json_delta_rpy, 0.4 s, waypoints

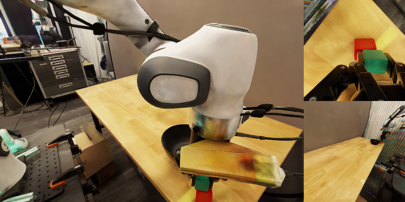R 479 -387 62, -2 2 -100, -72 70 3, 32. Camera 264 -534 417, 46 76 -45, 84 -54 -6

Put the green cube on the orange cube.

{"arm": {"position": {"x": 4.2, "y": -3.8, "z": -2.2}, "rotation": {"roll": -0.8, "pitch": -1.3, "yaw": 0.0}, "grip": 0.00}}
